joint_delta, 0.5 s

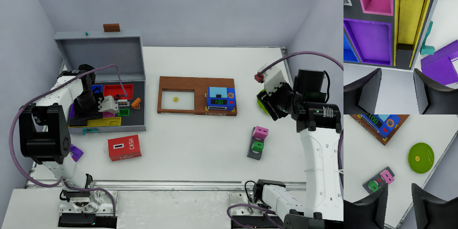R joints -6 58 70 -58 -16 -44, 263 -309 296, 69 20 -69, 57 -75 35, 36. L joints 1 99 70 -57 -4 83, 319 361 106, 7 8 -99, -99 -13 -8, 50. Camera -166 6 976, 49 0 -87, 1 -100 0

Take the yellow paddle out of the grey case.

R500500500500500500501 L493520510463450532501
